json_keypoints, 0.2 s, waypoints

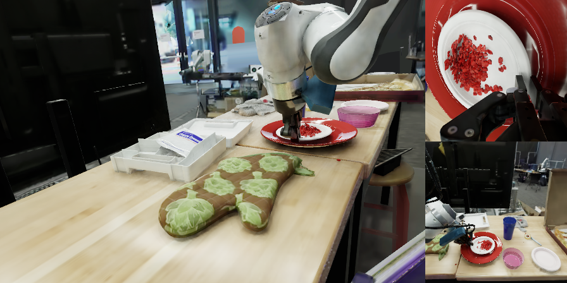R 407 53 26, 24 -44 -86, -41 76 -50, 12. Camera -78 585 270, 82 -47 -32, -52 -85 -9
{"arm": {"points": [377.9, 106.6, 129.5, 413.0, 41.3, 33.9, 400.1, 65.3, 17.9]}}

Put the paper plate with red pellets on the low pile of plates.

{"arm": {"points": [374.9, 103.1, 130.9, 407.3, 42.7, 31.9, 399.0, 58.0, 21.8]}}
